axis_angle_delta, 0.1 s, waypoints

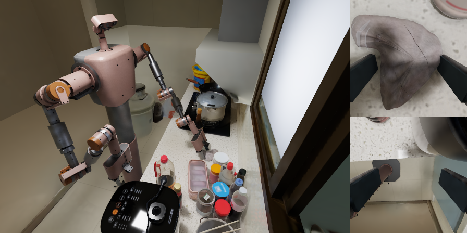R 306 -408 194, 2 2 -100, 1 -100 -2, 78. L 630 56 16, 47 -4 -88, -9 -100 -1, 78. Camera 718 -812 907, -28 78 -56, 94 34 0

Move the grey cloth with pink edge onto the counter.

right position: 0.0 0.0 0.0
left position: 0.0 -0.1 -0.1; rotation: -0.16 0.85 0.50 0.8; gripper: 1.8
